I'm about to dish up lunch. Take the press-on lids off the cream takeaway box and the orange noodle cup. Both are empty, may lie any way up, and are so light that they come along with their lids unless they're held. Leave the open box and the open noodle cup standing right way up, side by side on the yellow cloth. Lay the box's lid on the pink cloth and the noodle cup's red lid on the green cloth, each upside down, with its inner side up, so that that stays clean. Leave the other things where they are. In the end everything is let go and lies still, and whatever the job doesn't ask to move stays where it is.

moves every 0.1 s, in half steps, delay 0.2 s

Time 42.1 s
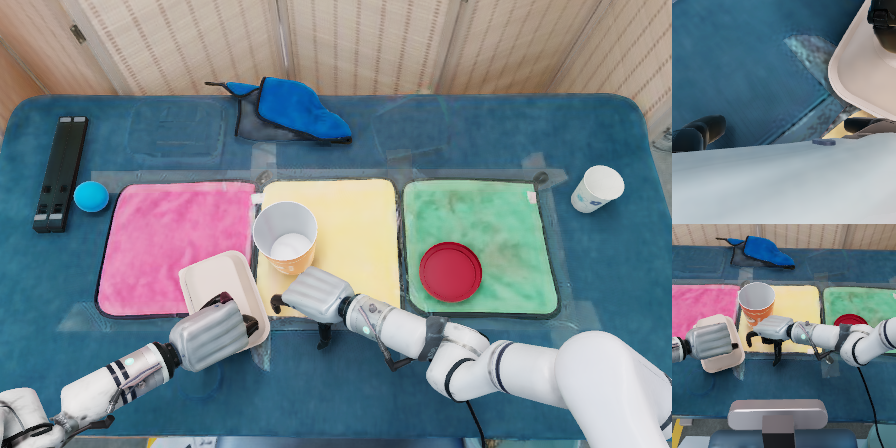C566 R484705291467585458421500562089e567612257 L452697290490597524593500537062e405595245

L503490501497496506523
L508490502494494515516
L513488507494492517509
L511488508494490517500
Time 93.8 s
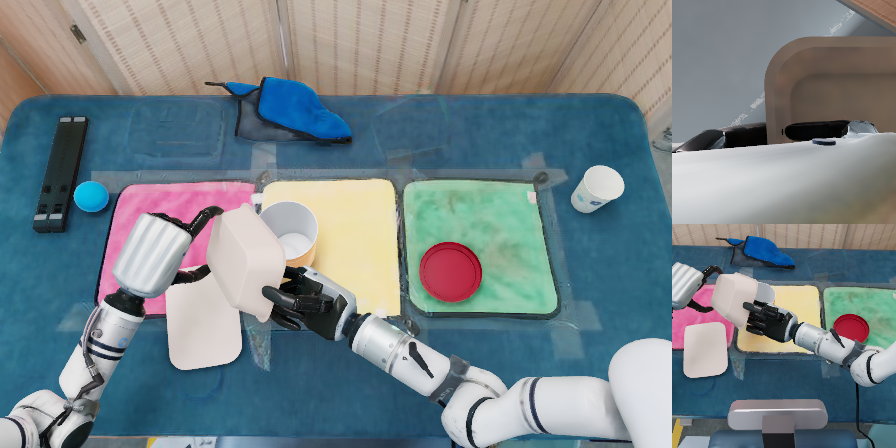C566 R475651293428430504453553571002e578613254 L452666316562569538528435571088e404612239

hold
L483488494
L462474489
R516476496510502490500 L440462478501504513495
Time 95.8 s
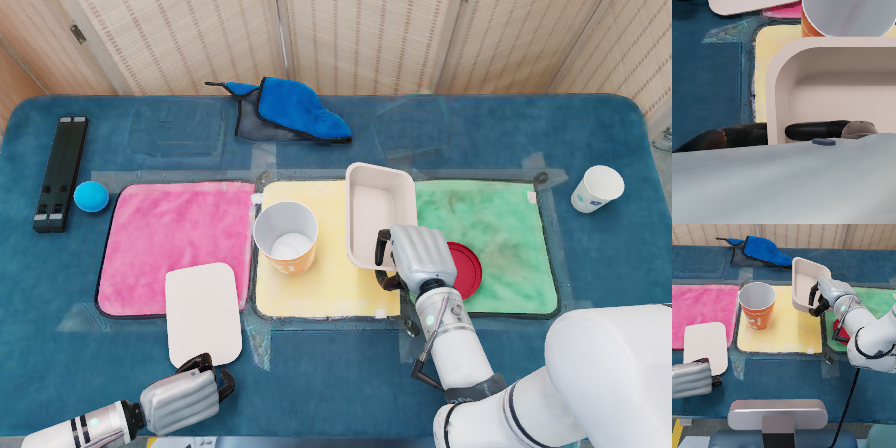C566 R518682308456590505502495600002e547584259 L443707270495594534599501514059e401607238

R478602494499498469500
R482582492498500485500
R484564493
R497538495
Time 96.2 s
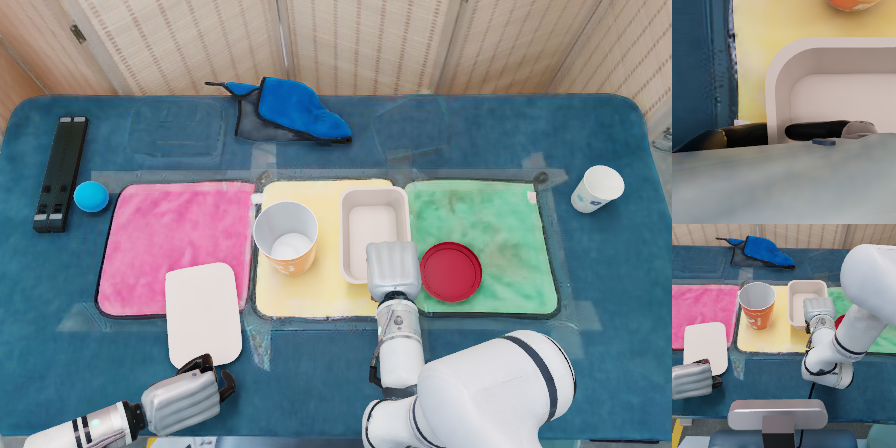C566 R515698308474596505500494600002e534597257 L443707270495594534599501514059e401608238

R503516496
hold
hold
hold
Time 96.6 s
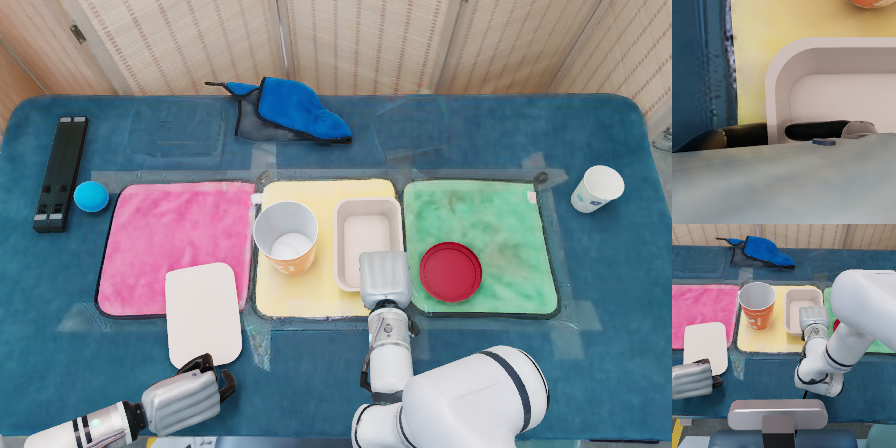C566 R514703308474596505500495600002e533603256 L443707270495594534599500514059e401608238

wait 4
R494506501497500499500 L501504502500498500500
R488512502 L500508504500496500500
R488510500 L497508504
R489510497499500498500 L496508502
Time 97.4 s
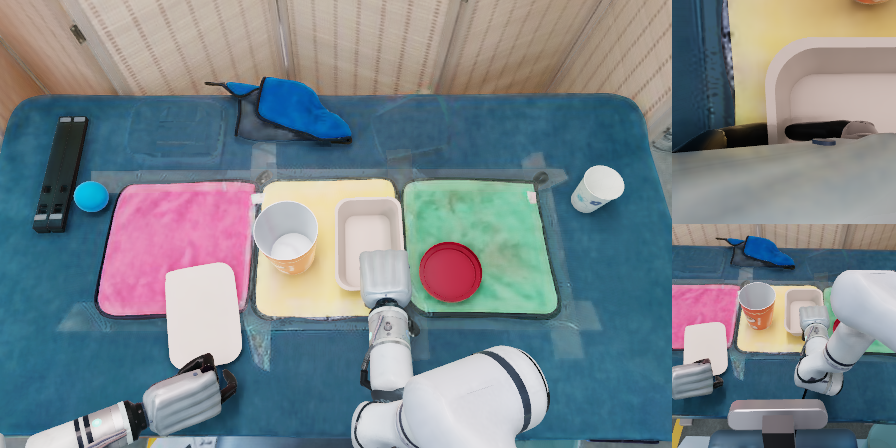C566 R514704309475597504500496600002e533603256 L444707270495594534599500515059e401609238

R490510499 L498508501500496500500
R486510499497500499500 L499508503
R490508499 L499506503
R493508499 L499508503500496500500
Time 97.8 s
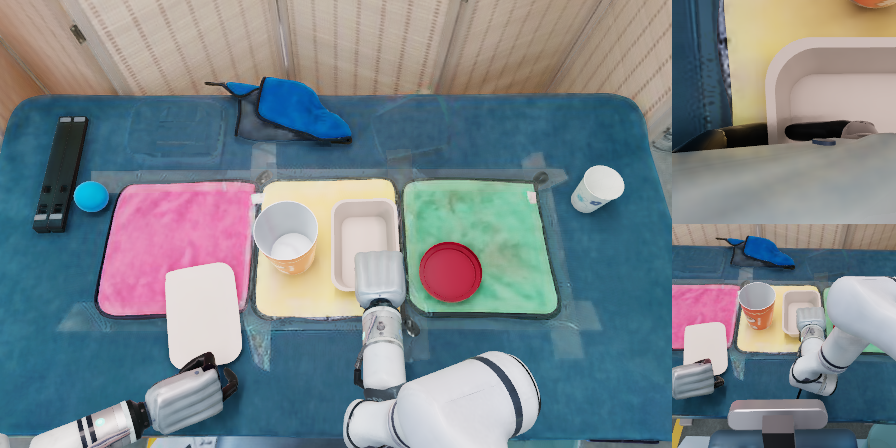C566 R513706308476597503500497600002e532605255 L444709271494594534599500517058e401610237

R496510497 L500512504500494500500
R498508496498500501538 L499510503
R500506496497500499538 L496504502
R501504497499500498521
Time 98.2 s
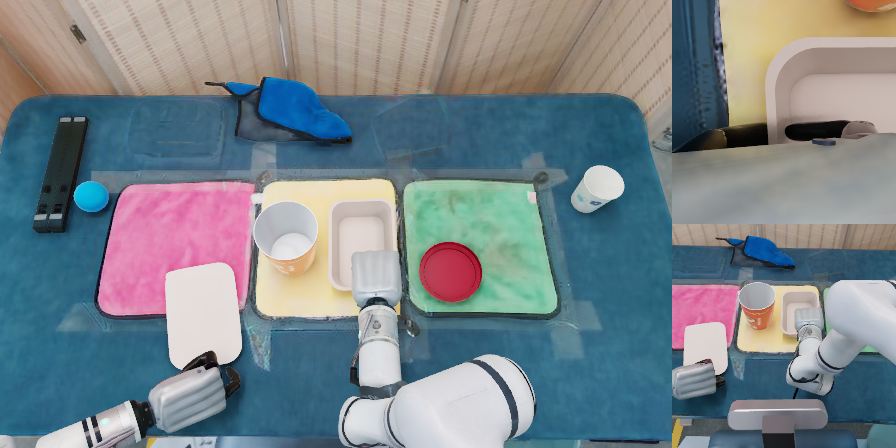C566 R512707309476597503501497600013e531606255 L444710272494594534598499519058e402611237

R499502498500500500505
hold
hold
hold
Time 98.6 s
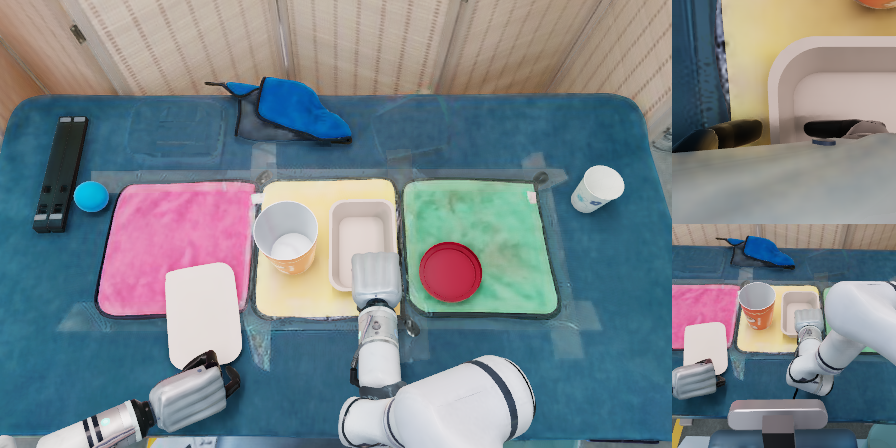C566 R512707308476597503500497600031e531606255 L444710272494594534598500519058e402612237

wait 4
R500494500500500500511 L499500510
R500488500500500500511 L496502518500498500500
R499464503500500500506 L499500530500494500500
R499444503 L502498537500492500500
R504420507505500502512 L502496549500492500500
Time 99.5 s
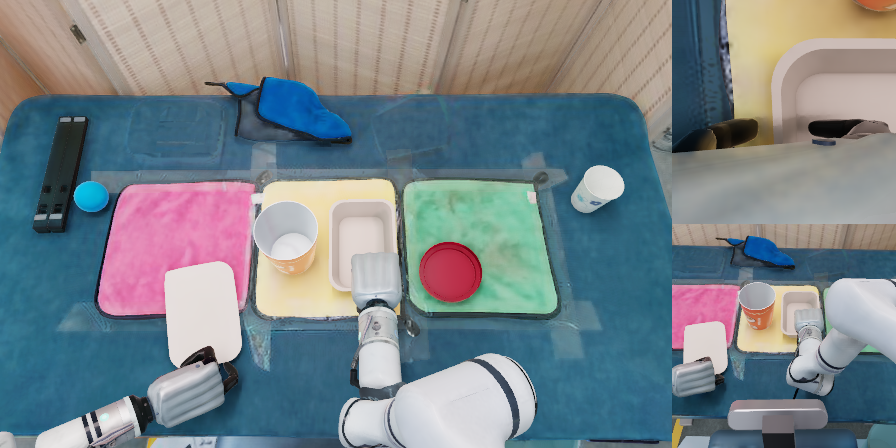C566 R512703307477597502500498600038e532601256 L443711276492594533597500522058e403612238

R509408504506500503512 L501496552500490500500
R555410500514500504530 L500494555502488499500
R596416495520500507527 L500496555500488500500
R637446488521502505531 L497496557500490500500
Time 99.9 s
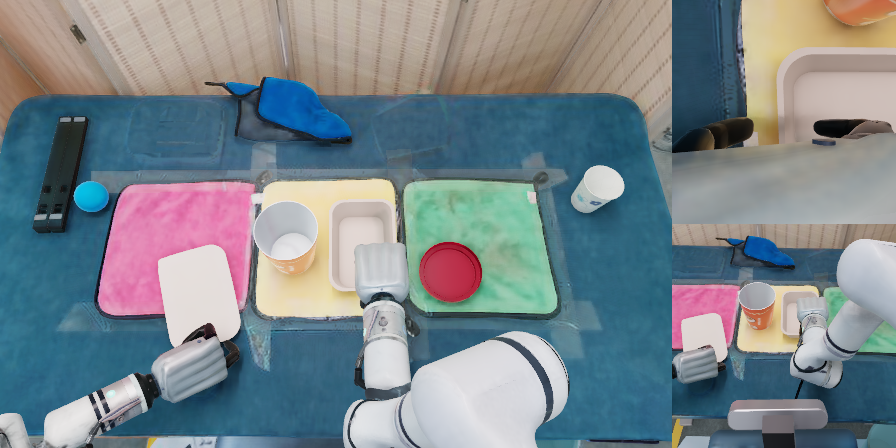C566 R515688307473596507499493600058e537593258 L442710285490594533596500529058e404611240

R648468487521502505523 L496496555502490499500
R646484483517502502512 L495498553502488499500
R639486483514502501505 L495500553500488500500
R610486485510500501500 L494498556500490500500
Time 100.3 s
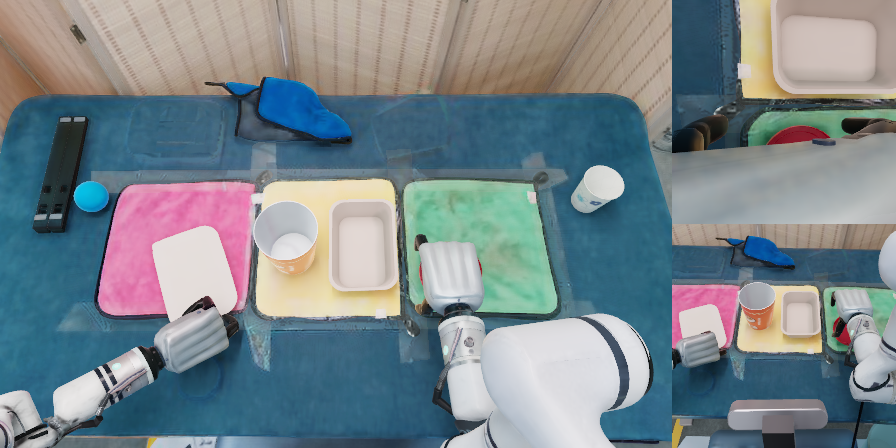C566 R542680305469593521500478598087e551593261 L441710296487594532593500537058e407612241

R590486489507500501500 L493498554500490500500
R556488494 L494498547500490500500
R539492497504502500500 L496500539500492500500
R518496499 L500500521
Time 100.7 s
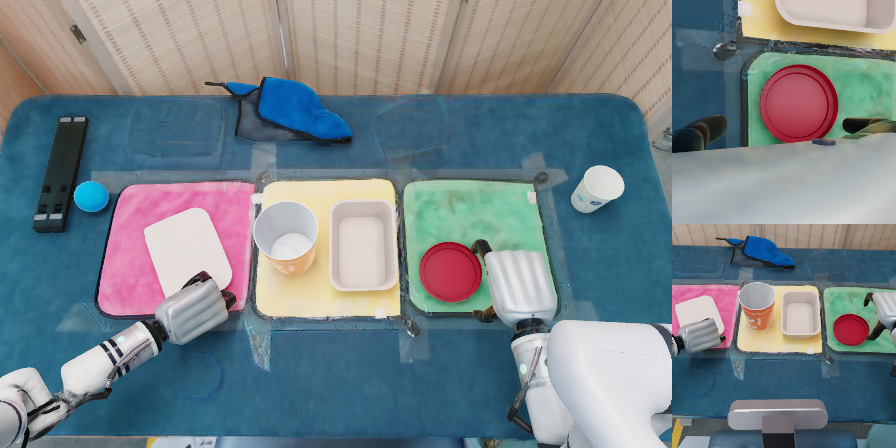C566 R560677302468591526500473596088e564598261 L438710306484594531590500545058e409613243

R509500500 L503500505
L504500500
L504498500
L504498500
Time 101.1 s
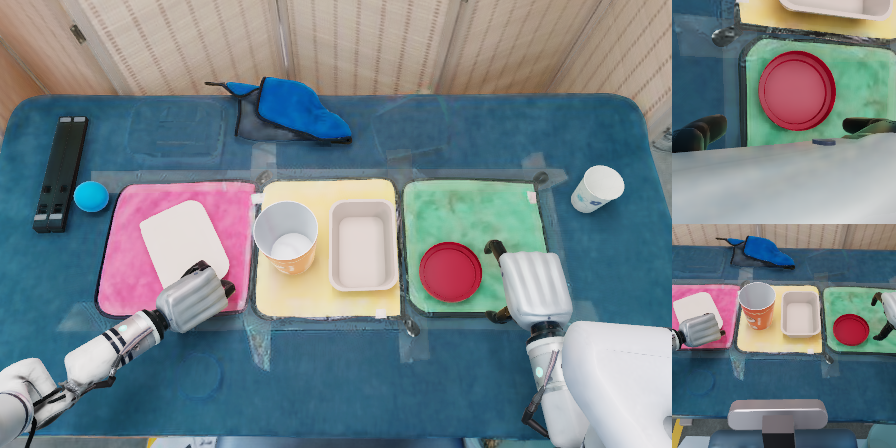C566 R562677302468591527501472596088e566598261 L438710309484594530589500546058e410613244

hold
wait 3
L505480493
L507460484
L501432486501490493510
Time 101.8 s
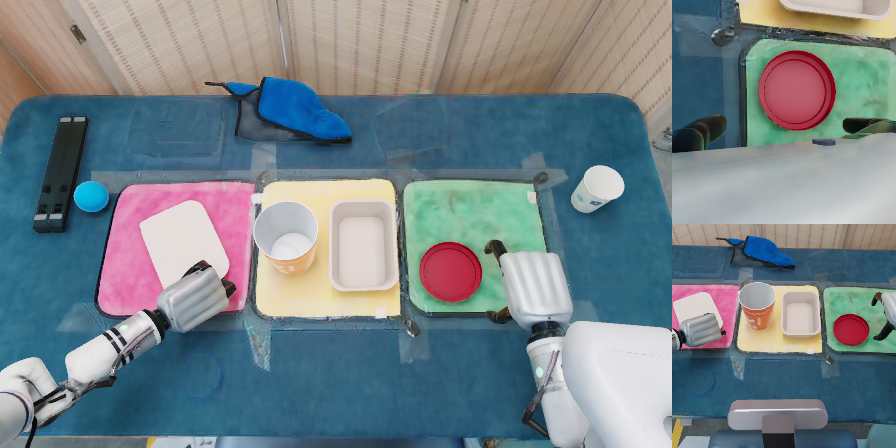C566 R562677302468591527501472596088e566598261 L439708308484594530589501546058e409610244

L492414486499482487510
L459410475500464466526
L429414462501446449525
L406434449501446447519
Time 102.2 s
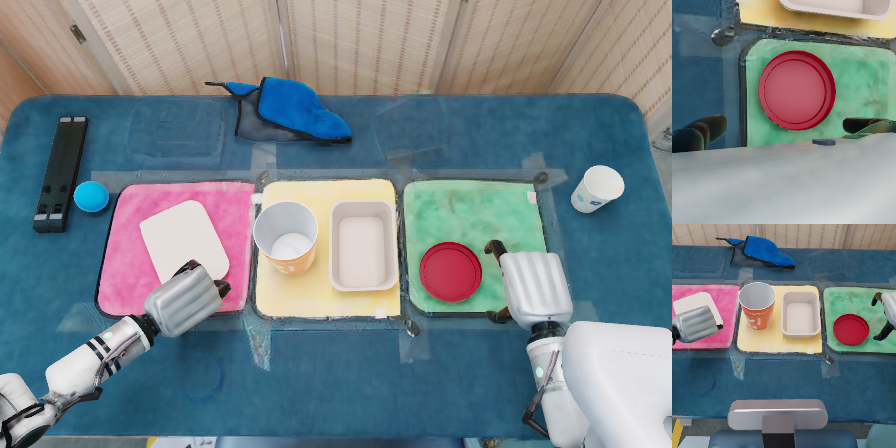C566 R562677302468591527501472596088e566598261 L438692304493596529582489557071e402600241

L407444451503454448511
L424456462505468463507
L442466470505480477500
L464474481504490486500
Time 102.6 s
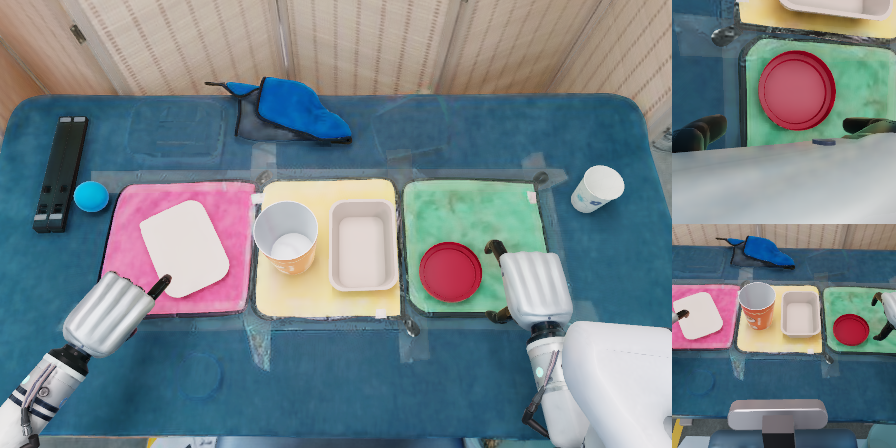C566 R562677302468591527501472596088e566598261 L420681294517594530551465579087e392598229

L473484485501494493500
L489492492
L495500496
L498502496
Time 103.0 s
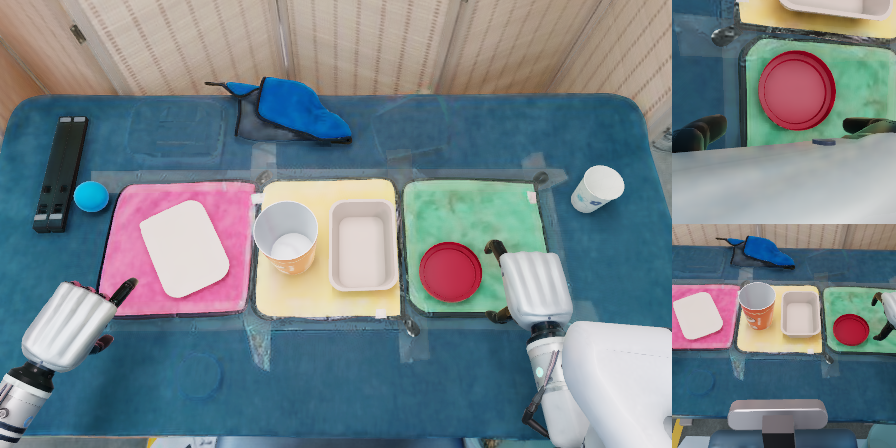C566 R562677302468591527501472596088e566598261 L415676292522592533544460581087e389597224

L498502496
hold
hold
hold
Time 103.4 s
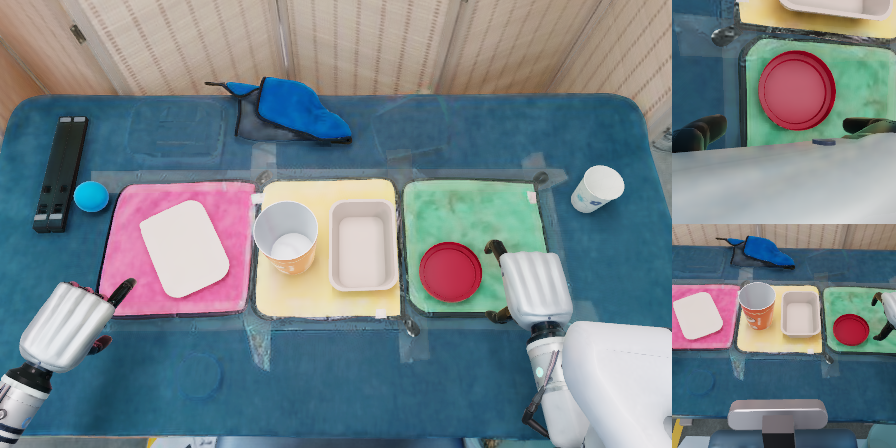C566 R562677302468591527501472596088e566598261 L415676292522592533544460581087e389597224

hold
hold
hold
hold
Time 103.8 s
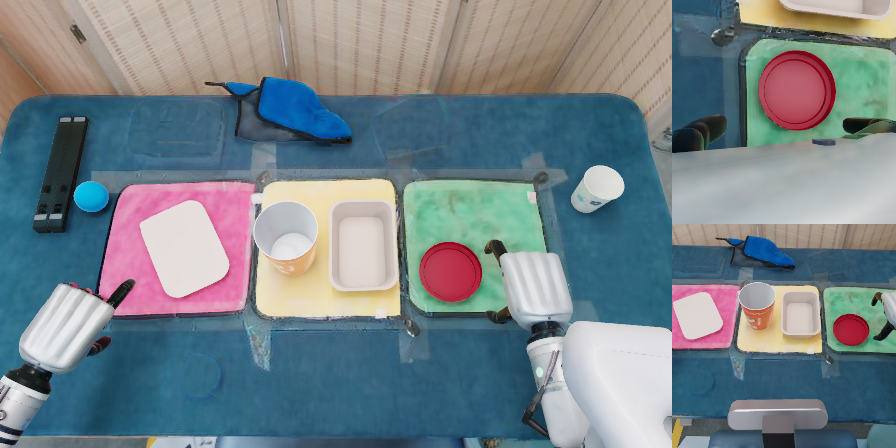C566 R562677302468591527501472596088e566598261 L415677291522592533544461581087e389597224

hold
hold
hold
hold
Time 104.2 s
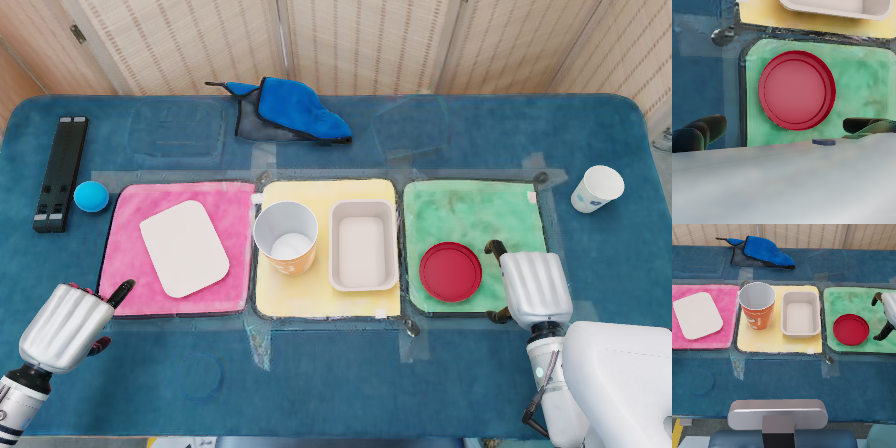C566 R562677302468591527501472596088e566598261 L415677291522592533544461581088e389597224

done
